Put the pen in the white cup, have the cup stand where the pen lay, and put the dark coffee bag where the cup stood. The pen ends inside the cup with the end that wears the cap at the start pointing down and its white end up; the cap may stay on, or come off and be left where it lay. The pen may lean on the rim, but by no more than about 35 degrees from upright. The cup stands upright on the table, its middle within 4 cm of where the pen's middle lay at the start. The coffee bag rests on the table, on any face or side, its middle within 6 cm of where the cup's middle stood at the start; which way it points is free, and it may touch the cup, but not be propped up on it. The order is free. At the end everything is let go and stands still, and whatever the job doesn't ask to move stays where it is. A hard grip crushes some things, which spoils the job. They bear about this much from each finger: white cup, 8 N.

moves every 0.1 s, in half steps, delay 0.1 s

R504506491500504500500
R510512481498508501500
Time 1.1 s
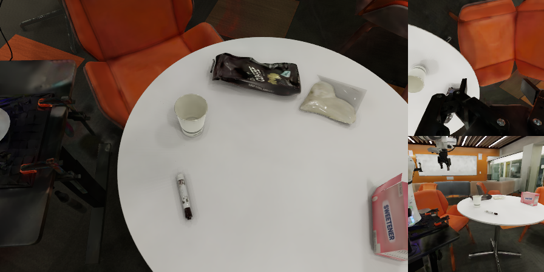C562 R437595401512597523472481594088e320511341

R523526455498522501500
R538540432496534502500
R557560396495548503500
R570576373494560506500
R577586358492566507500
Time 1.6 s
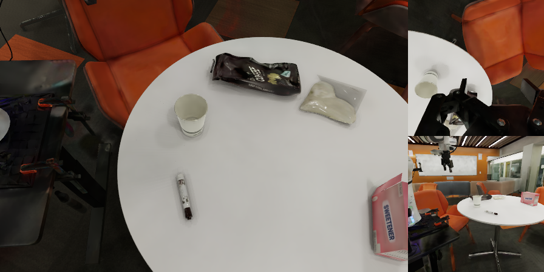C562 R442601392514597520489481598088e322510343

R581590351492570507500
R581592351490572508500
R582592353490572508500
R583592355491572509500
R585590356493572508500
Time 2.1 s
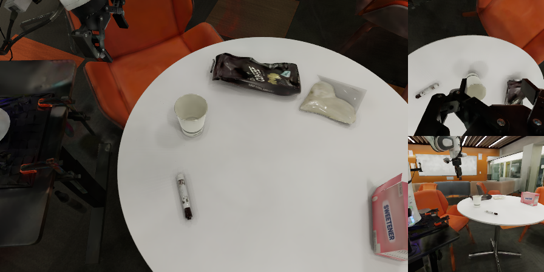C562 R455617365516598509532486594088e335507349

R591588357493572508500
R593590358493572508500
R595592357493572508500
R597592356493572508500
R598594353493572508500
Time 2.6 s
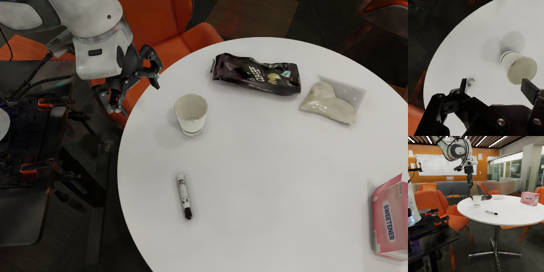C562 R468633338513599498571492570088e359507347

R599594352493572508500
R594590360493568508500
R590586369492562507500
R573568396494548506500
R558552423494536506500
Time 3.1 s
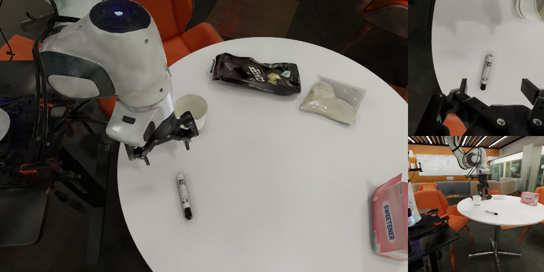C562 R481648313506599491594498535088e383514339

R540532448496526505500
R527520462496518505500
R514508476496512505500
R507502483497508504500
R500498488498504505500
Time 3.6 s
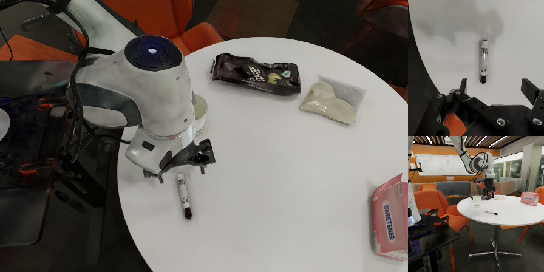C562 R488655305504599489598498521088e393520336

R497496490498502505500
R495496491498502505500
R495498491498502505500
R496498493
R499500494
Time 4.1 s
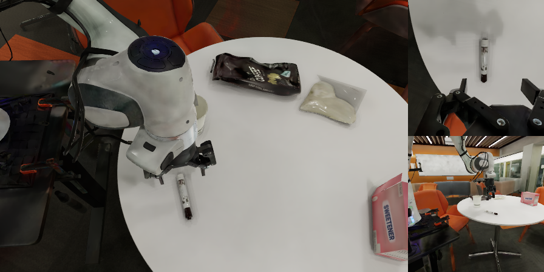C562 R488654304503599489598499520088e393521336

hold
hold
hold
hold
hold
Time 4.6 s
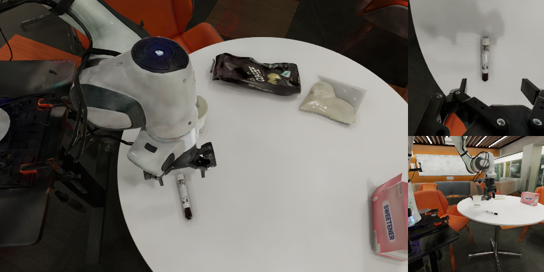C562 R488654304502599488598500520088e394521335

hold
hold
R497518511500500500460
R494536522500498500460
R486574537500496500460
R484606550499496498467
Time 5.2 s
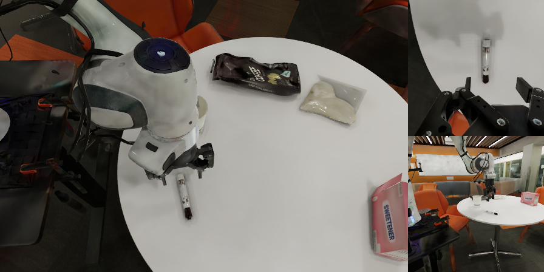C562 R488657305501599488598502520071e395522336

R485624544500496496477
R489628534500496496487
R495602516
R502576504
R505542497499500494500
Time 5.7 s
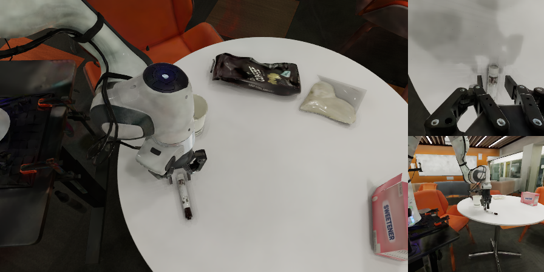C562 R484677312499599488597503522043e404529337

R511520496499500494500
R512506498501500493500
R512500500501500493500
R510498501501500493500
R507500501501500493500
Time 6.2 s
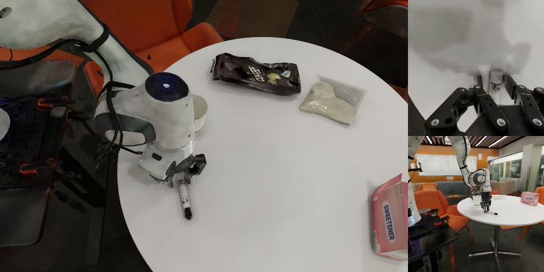C562 R484681312499599488597503522043e407532336

R507500501501500493460
R503500501500500496460
R498502501501500497461
R496502502502500499471
R495500503500500500481
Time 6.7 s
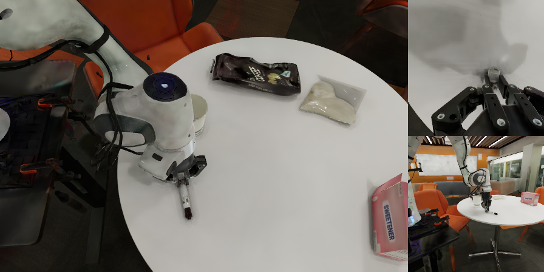C562 R486681311502599488597501523019e407532336

R495500503500500500484
R495500503500500500484
R495500503500500500484
R495500503
R495500503
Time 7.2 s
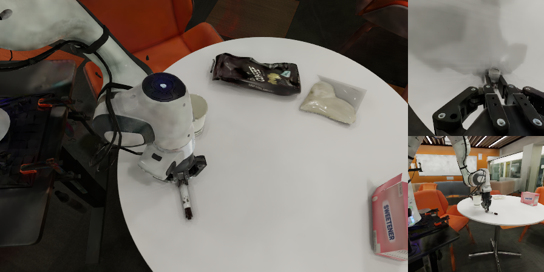C562 R486681311503599488597500523017e406532336

R495476503
R495452503
R496404509510504501490
R494358515520508503490
R490336528540516506490
R489328538553520505490
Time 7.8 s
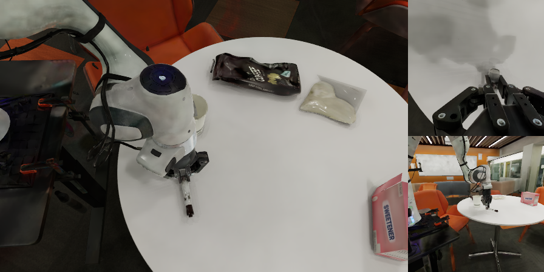C562 R488669313503600494598498517017e401527335

R490346544564522504490
R495366549568522504490
R501386552570522503490
R507394555572520502490
R513398557571520500490
